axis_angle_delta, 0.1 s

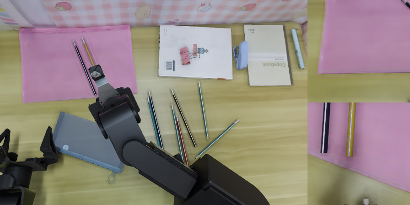R 515 26 75, 44 20 -87, 40 -92 -1, 16. L 439 235 79, 93 0 -37, 0 -100 -1, 99. Camera 403 -47 624, 17 -7 -98, -6 -100 6

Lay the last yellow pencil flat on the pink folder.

right position: -6.3 -3.8 -0.2; rotation: -0.03 -0.13 0.99 3.5; gripper: 1.8
